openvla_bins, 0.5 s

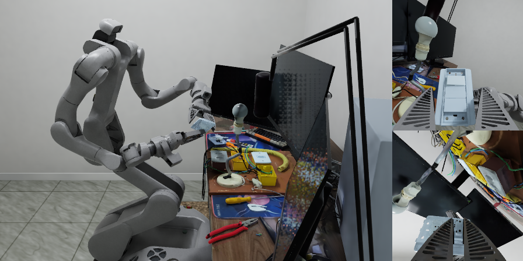R 22 13 1557, 83 -27 48, -34 44 83, 21. L 26 -25 1550, 4 56 -83, -91 -32 -25, 104. Base. Camera 760, 0 -94 -34

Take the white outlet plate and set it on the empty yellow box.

128 128 128 128 128 128 21 130 133 118 130 128 126 191 128 128 128
